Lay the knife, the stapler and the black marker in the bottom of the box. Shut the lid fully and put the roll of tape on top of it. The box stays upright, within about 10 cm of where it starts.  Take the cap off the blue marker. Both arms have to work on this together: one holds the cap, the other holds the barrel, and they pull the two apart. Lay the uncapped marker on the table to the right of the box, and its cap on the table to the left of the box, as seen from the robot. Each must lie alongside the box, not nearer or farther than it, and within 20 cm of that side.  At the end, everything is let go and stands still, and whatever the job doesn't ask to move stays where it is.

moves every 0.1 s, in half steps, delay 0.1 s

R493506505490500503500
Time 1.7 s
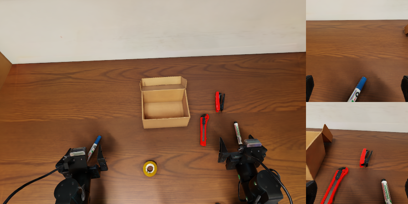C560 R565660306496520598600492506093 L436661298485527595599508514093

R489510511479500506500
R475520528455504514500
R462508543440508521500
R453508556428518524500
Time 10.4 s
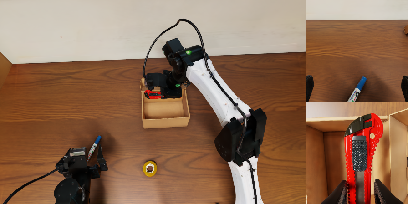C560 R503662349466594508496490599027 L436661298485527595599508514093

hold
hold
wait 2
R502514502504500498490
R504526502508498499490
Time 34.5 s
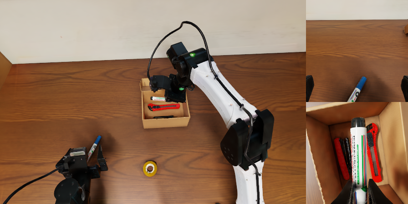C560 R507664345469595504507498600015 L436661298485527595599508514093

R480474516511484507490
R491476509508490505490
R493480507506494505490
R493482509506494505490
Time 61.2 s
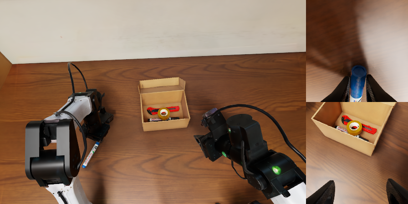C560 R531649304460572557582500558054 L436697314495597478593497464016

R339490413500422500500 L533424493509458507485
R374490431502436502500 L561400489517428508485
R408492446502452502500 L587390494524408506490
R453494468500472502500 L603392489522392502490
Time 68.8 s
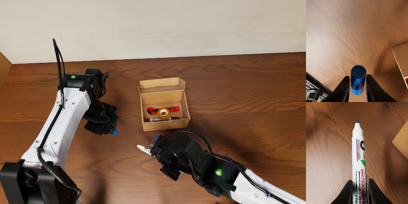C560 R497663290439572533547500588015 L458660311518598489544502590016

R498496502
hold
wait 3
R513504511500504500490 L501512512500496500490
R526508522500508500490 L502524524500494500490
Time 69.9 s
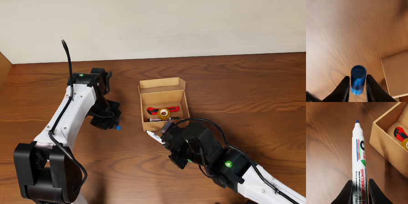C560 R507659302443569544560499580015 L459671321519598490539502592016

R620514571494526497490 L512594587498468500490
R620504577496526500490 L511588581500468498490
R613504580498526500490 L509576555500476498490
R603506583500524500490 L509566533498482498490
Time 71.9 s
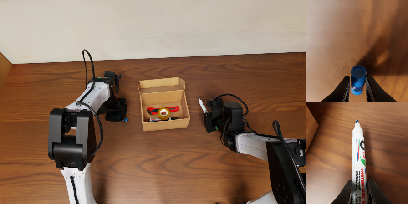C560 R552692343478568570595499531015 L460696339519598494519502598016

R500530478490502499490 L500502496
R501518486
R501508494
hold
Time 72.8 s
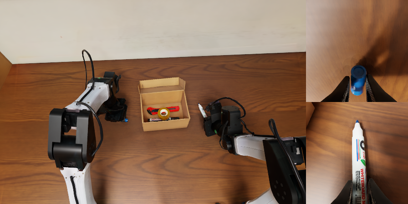C560 R552696340479572566595500530021 L460697338519598494519503598021

R500498500500500500532 L500500500500500500531
R502498500500500500506 L500498504502500500505
R502498500 L500498504
R502498500 L500498504
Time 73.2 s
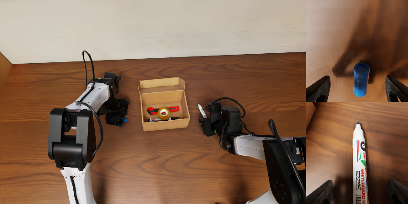C560 R552696340479572566595500531058 L460697338520598493519503598057

R500498500 L500498504
R500498500 L500498504
R503482494 L498480504
R505466488 L496462504
R508422481 L494420495
R510380477510500501500 L493378493
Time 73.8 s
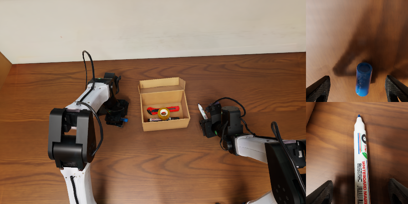C560 R552696337479575563595501530058 L460696336520598490519506598058

R509370485514500501500 L494362503514502499500
R506380497516500501500 L495358514522502500500
R505420510514500501500 L495394516522502500500
R504444520514500501500 L495430516516502499500
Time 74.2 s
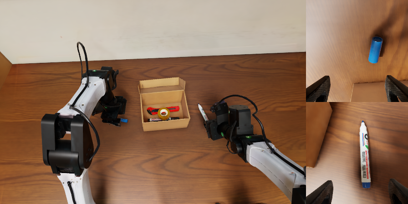C560 R553681330479575563595501531058 L460683333519597488519509598058

R504462520512500501500 L495454514512502499500
R504466520510500501500 L495458514512502499500
R504466520510500501500 L495460514512502499500
R504466520510500501500 L495460514512502499500
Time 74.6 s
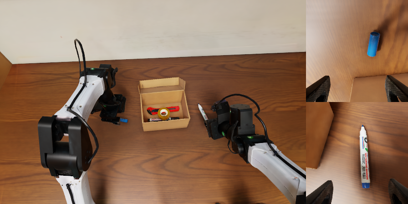C560 R553679331479574564595501530058 L460680333520597489519507598058

R503470516510500501500 L495464512510502501500
R501480510506498501500 L495470510510502501500
R500490504 L497482506506500501500
R498496502 L498494500
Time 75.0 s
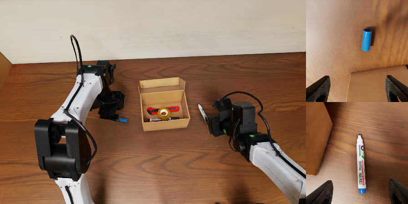C560 R554676333479572567595500530058 L460676335520598493520503598058

hold
hold
hold
hold
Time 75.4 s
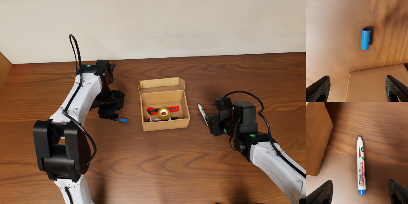C560 R554675333479572567595500531058 L459675335520598494520502598058

hold
R494486501496502502500
R488472503492504501500
R457438512482508504500
R428412522471514505500
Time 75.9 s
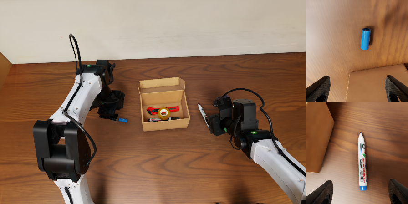C560 R553674332479576561595502530058 L459675335520598494520502598058

R395418535470518503500
R384450542468526497500
R376502535463530491500
R374526537465534487500
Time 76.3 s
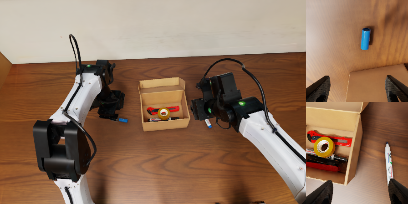C560 R533659335478586546595509528058 L459675335520598494520502598058

R374542539472536481518
R374550539476536478518
R407548532484530478509
R437544527493526483500
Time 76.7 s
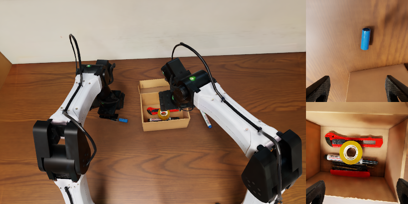C560 R511662340489595530598505517075 L459675335520598494520502598058

R476530518499520488500
R495522514503514490500
R501522506501510490500
R502526502499506490500
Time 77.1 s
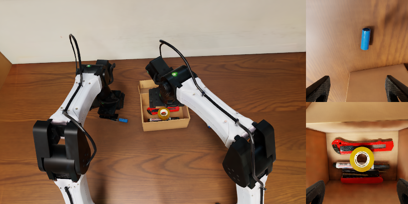C560 R505664343494595529599503510076 L459675335520598494520502598058

R500526502499504490500
R500530500499504490500
R500526500499502492500
R500516498499502494500
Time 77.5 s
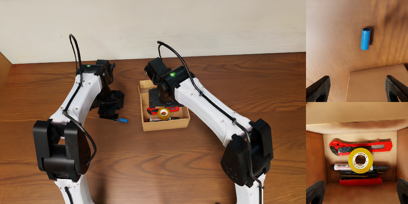C560 R505666343497596529600501508076 L459675335520598494520502598058

R502508500
R502504500
hold
hold
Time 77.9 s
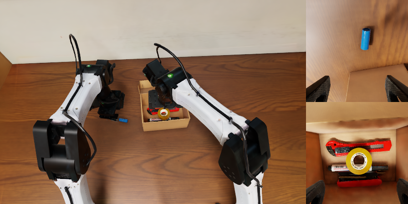C560 R505667343499596529600499507076 L459675335520598494520502598058

hold
R498512500
R498526504
R497562506
R502600504
R509614495492498495500
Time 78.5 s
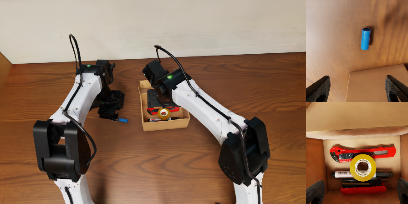C560 R504670346497594533600501507076 L459675335520598494520502598058

R513606491491498493500
R513584489492498495500
R511570491
R513556489
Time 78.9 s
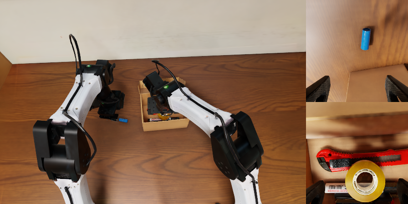C560 R503685346498595531600500507076 L459675335520598494520502598058

R513546489494500495500
R513532489494498497500
R511524491
R511520491
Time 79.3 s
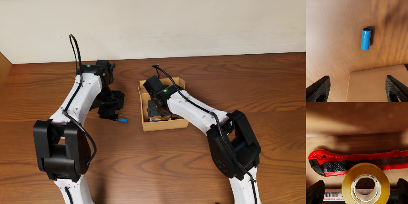C560 R504689346498595531600500507076 L459675335520598494520502598058

R511518491
R511516493
R511518491
R509512493
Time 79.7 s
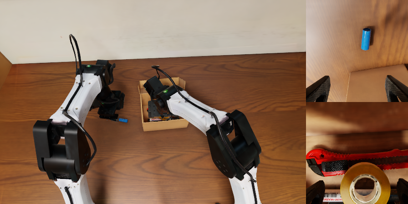C560 R504690345498595530600499507076 L459675335520598494520502598058

R506508497
hold
hold
hold
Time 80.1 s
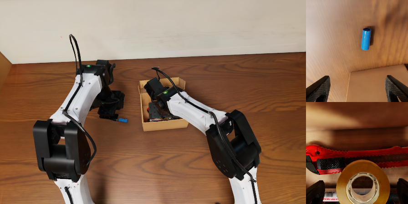C560 R505691344499596529600499508076 L459675335520598494520502598058

hold
hold
hold
hold
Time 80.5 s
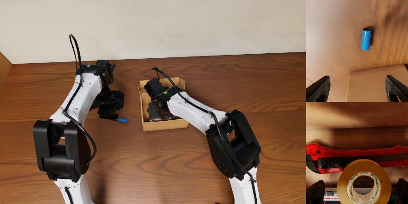C560 R504692344498596529600499509076 L459675335520598494520502598058

R502500502500502500460
R502500502500502500460
R500500502502502500475
R500500500500502498477
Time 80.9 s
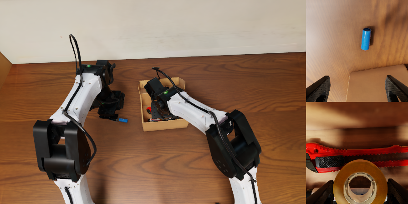C560 R504692344498596529600499509054 L459675335520598494520502598058

R500500500500500498477
R500500500500500498477
R500484500
R500470500
R500428500
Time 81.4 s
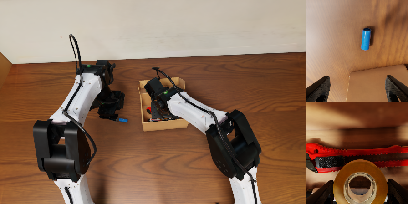C560 R505692344499596528600499509054 L459675335520598494520502598058

R496386504
R497356492511498507490
R500340478517496512490
R520350435517492512490
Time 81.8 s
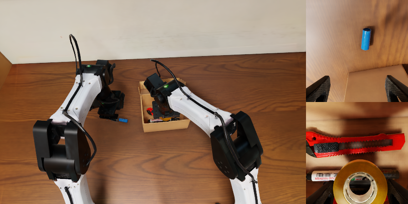C560 R508683339503598521599495509054 L459675335520598494520502598058

R533372403517488512490
R546430366511484507490
R547480352508480505490
R544538365506480505490
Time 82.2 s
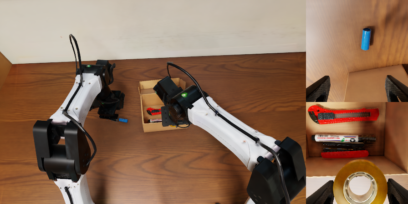C560 R516668323499596527599498512054 L459675335520598494520502598058

R538574385506480505490
R528596410504482502490
R521604426500482500490
R508582453502486502490
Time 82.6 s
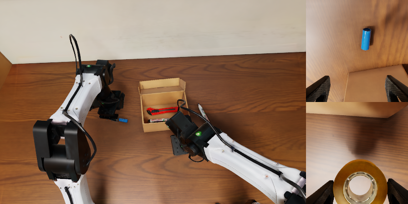C560 R523684305496596528598498520054 L459675335520598494520502598058

R503562470502488502490
R493536485504492504490
R493526489500492502490
R493514489500492500490
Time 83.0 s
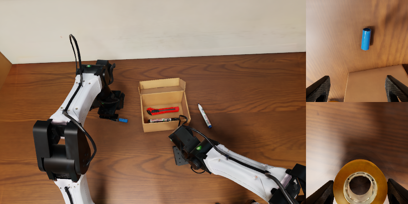C560 R525695301495596529597499523054 L459675335520598494520502598058

R491504493500494502490
R493504491498494500490
R493504489498494500490
R493504489498494500490
R493504491498494500490
R493504491498494500490
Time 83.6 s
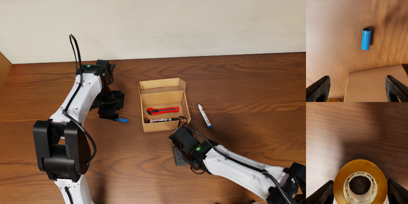C560 R524695301494595529597499523054 L459675335520598494520502598058

R497504492
R497504494
R499502494
R499504494
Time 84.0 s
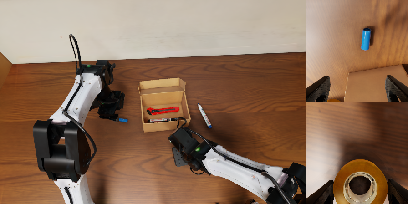C560 R524695301494595530597498525054 L459675335520598494520502598058

R499502494
R499502494
R500502496
R500502496
R500502496
R500502496
R500502496
R500502496
R500502496
R500502496
R500502496500500502532 L495494506504510496500
R500502496500500502532 L491488511507520491500
R500484504502500500522 L483466529520548478500
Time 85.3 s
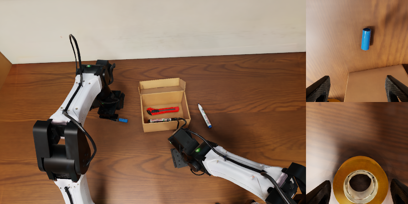C560 R524697299493596527596499526073 L459675334520598494521502598058

R498460518508502499500 L478444548533572467500
R493418530518504502500 L486430567548590460500
R486378547532504507500 L498434568554600457500
R464344589563506516500 L512438571562606457500
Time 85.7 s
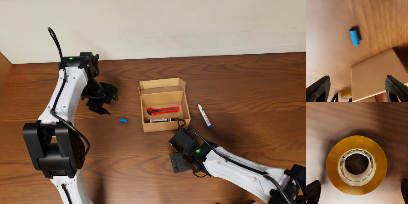C560 R526695295496598521596498528085 L454666340532595499547485587058

R457334619585510518500 L519436578572608456500
R463346641597518515500 L527448581580602459460
R470354656603528513500 L533460581586598461460
R480380653596534509500 L540494572588596464463
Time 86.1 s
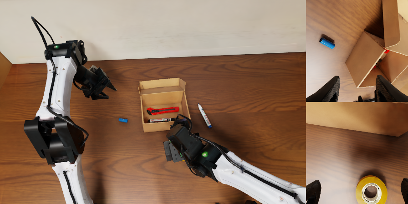C560 R516676310482582554596502527085 L455657351552585507574452547028

R496416638584538503500 L546520566592594464481
R515476600558536497470 L544546552595588468500
R528512567539534491470 L541564534595582470500
R535530539523528490486 L535574511595578472500
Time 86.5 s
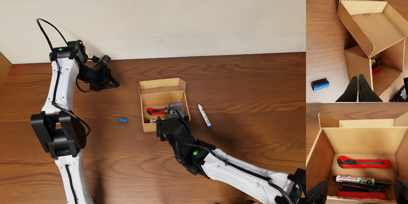C560 R508666330482551584598504518062 L460663361568572515573433487000

R532532525515522491500 L534558505605574471500
R531518517512518495500 L530546503611568474500
R529512513509516495500 L528540498613564474500
R529512509505514492500 L526538496613558476500
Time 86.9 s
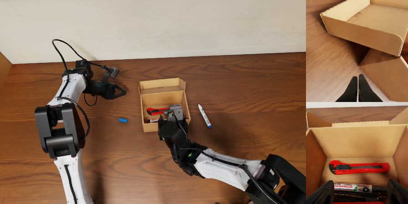C560 R509672333486545588599503514056 L464679363581556519552446434000

R528510506503514490500 L524546496613552476500
R528510506501514490500 L521546492586540480500
R528510506501514492500 L517544485560530481500
R528510506501514492500 L511522491537520485500
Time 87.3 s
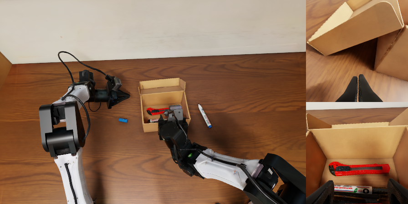C560 R509672333486544589599504514056 L467686363589539523530486406000

R528510506501514492500 L507506495523512488500
R528510506501514492500 L502502498515508489500
R526510506501512492500 L502502498509504491500
R526510506501512492500 L500504498507504491500
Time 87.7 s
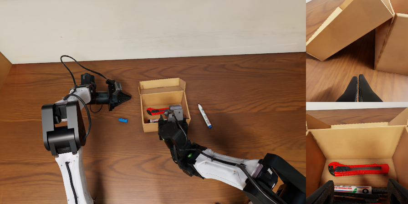C560 R509672333487544589599503513056 L468687363591534522525496403000

R522508506501510492500 L500506498503502492500
R520508506501508494500 L500506498501502494500
R518508506501508494500 L500506498
R518508504501508494500
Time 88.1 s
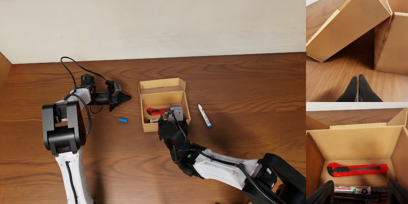C560 R509671333488544589599503512056 L468687362593531521524497403000

R520510504499508492500
R518510504499506492500
R518508506501506494500
R518508506501506494500
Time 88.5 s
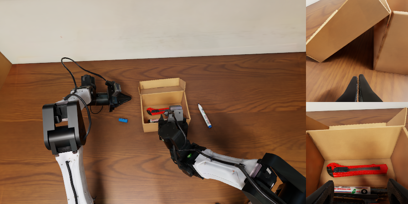C560 R509671333489543589599503511056 L468688362593530521523497403000

R518510504499506492500
R518510504499506492500
R518508504499506494500
R518512504499506494500 L510502505
R518516504499506494500 L520502506
R516520503499506494500 L545508508
R516524503499506494500 L568516504492498499500
R516524501499504494500 L588518500486500499500
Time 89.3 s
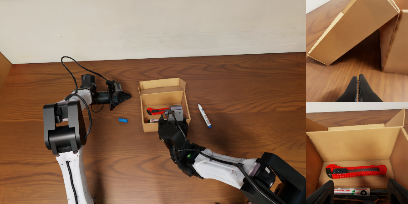C560 R510671334490542590599503510056 L470688365593529524524504403000

R514524499497502494500 L592516500480498498500
R512526497495500493500 L570510504480494500500
R512526497493500493500 L548510502480492502500
R512526495493500493500 L526508506482492502500
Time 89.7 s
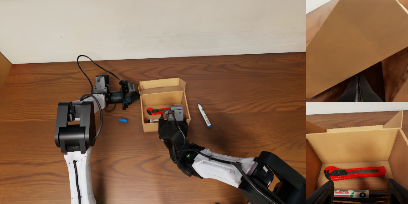C560 R510671334491541591600503509056 L483690366594527521521504402000

R512524497495500493500 L513502513488494501500
R512524497495500493500 L507490533494494499500
R512524497495500493500 L505478555498496498500
R512524497495500493500 L506464567501498494500
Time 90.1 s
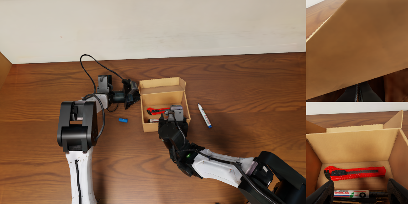C560 R510671334491541591600503508056 L485690368594528522523497403000

R512524495493500493500 L506454567503498490500
R510524495493500493500 L507442561503500486500
R510524495493500493500 L503434558501500484500
R510524495493500493500 L502416548499500484500
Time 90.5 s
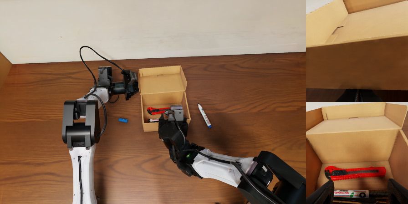C560 R510671334492541591600503508056 L485685379594523523524499403000

R510524495493498493500 L501402538499500484500
R510524495493498493500 L503386516497500488500
R510524495493498493500 L504376500497500492500
R510524495493498493500 L506366478
